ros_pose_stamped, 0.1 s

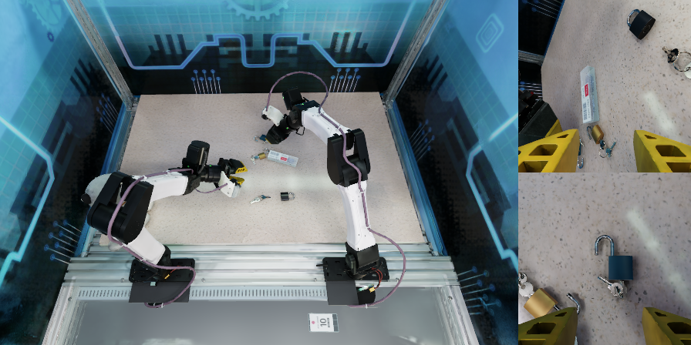R 498 -55 64, 24 51 -83, 87 -50 -5, 40. L 299 53 101, 24 -85 -47, -51 30 -80, 35. Camera -190 -7 946, 51 0 -86, -1 -100 -1
right_pose: {position: {x: 0.4975, y: -0.0551, z: 0.0642}, orientation: {x: -0.831, y: -0.472, z: -0.241, w: 0.169}}
right_gripper: {position: 0.0399}
left_pose: {position: {x: 0.2987, y: 0.0530, z: 0.1013}, orientation: {x: 0.294, y: -0.806, z: 0.512, w: 0.040}}
left_gripper: {position: 0.0353}

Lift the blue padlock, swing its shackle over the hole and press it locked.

right_pose: {position: {x: 0.5095, y: -0.0474, z: 0.0470}, orientation: {x: -0.828, y: -0.472, z: -0.257, w: 0.159}}
right_gripper: {position: 0.0408}
left_pose: {position: {x: 0.2998, y: 0.0527, z: 0.1033}, orientation: {x: 0.293, y: -0.805, z: 0.514, w: 0.039}}
left_gripper: {position: 0.0358}
